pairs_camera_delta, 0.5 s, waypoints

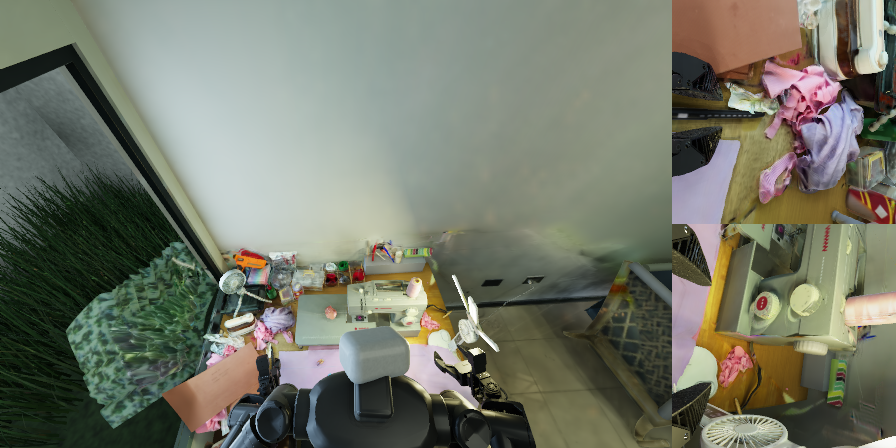R 441 500 1026, -16 -17 97, 97 -20 13, 92. L -304 650 1201, -17 -3 98, 97 -20 16, 26. Camera 1338, -2 -68 -73

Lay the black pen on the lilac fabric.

L: position x=+1 y=+7 z=+7 rotation rx=-0.1 ry=+0.0 rz=+0.0 grip=-26
